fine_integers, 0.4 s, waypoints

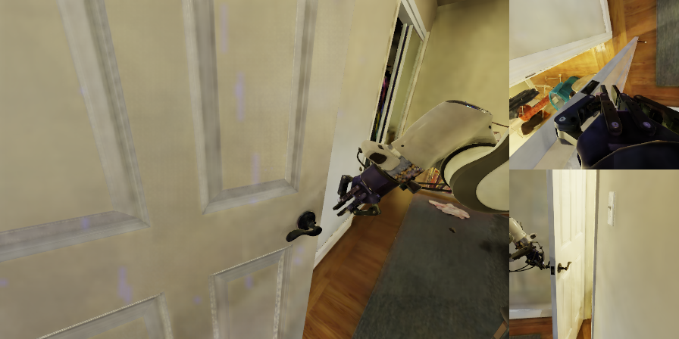R 543 -25 151, 54 9 -84, -81 31 -49, 15. Camera 395 497 450, 64 -69 -34, -73 -69 1
54271,-2495,15144,-15497,20928,-3595,1546

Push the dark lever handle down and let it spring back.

55277,10112,17076,-15574,21113,-3990,4078
